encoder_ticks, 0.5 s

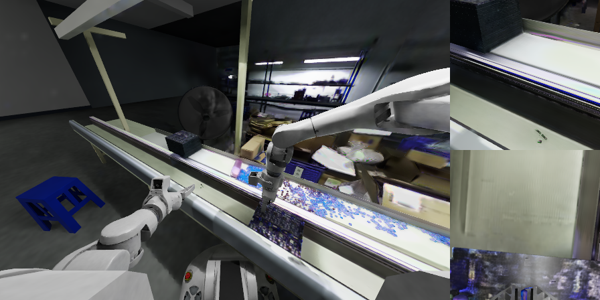R joints 38 -39 -129 -109 98 -60 -2, 280 -170 132, 0 0 -100, 89 -46 0, 10. L joints 110 0 -2 -162 -1 60 -1, 311 239 256, 89 0 -46, 0 -100 0, 119. Base. Camera -117 26 709, 86 0 -51, 0 -100 0
2478,1608,580,811,3162,1369,2024,10,3294,2048,2021,205,2035,2726,2035,119,0,0,2048

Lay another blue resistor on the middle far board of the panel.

2490,1601,581,809,3169,1363,2027,24,3294,2048,2021,205,2035,2726,2035,119,0,0,2048
